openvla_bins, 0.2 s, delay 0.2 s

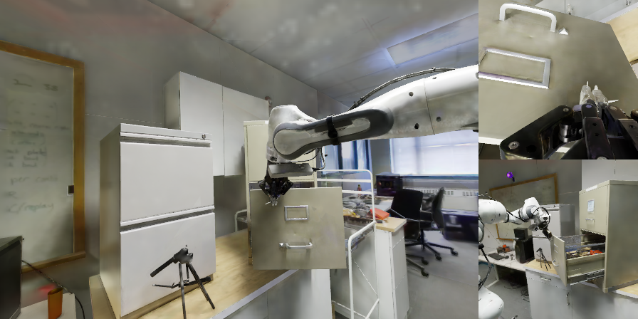R 128 155 721, -3 93 37, -98 3 -17, 0. Camera 682, -4 -100 5

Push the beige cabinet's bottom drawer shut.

129 128 146 131 129 128 0
